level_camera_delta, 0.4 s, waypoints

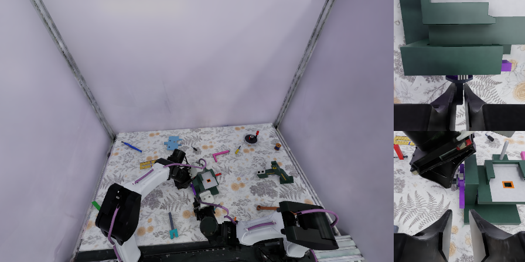R -9 752 314, -36 13 93, 93 -1 36, 23. L -69 818 410, 48 86 15, 33 -2 -94, 9. Camera 879, -1 72 70, 100 2 0

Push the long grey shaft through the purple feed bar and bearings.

R500500500500500500500 L501501498499500500534
